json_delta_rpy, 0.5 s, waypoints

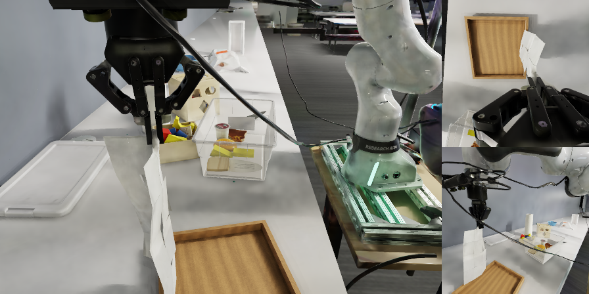R 491 496 267, 0 -1 -100, 96 26 0, 8. Camera 386 841 427, 6 -89 -46, -100 -7 0

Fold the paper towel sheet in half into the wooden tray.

{"arm": {"position": {"x": -5.8, "y": 18.5, "z": 7.0}, "rotation": {"roll": 0.3, "pitch": 0.6, "yaw": 0.2}, "grip": 0.00}}
